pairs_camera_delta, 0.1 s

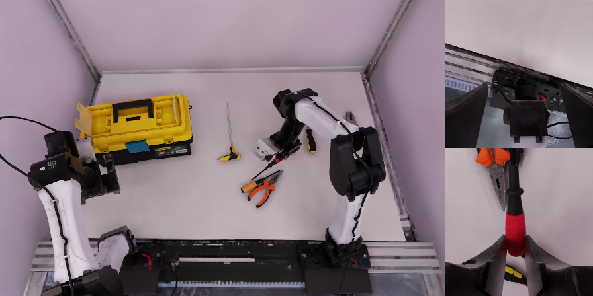R 197 23 1001, -22 67 71, -65 -64 41, 22. L -338 126 838, -7 19 98, 95 -28 12, 88. Camera 975, -3 -50 -87

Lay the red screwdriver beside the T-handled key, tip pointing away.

R: position x=-9 y=-8 z=+6 rotation rx=-0.1 ry=+10.7 rz=+10.0 grip=-22 | L: position x=+0 y=+0 z=+0 grip=+1
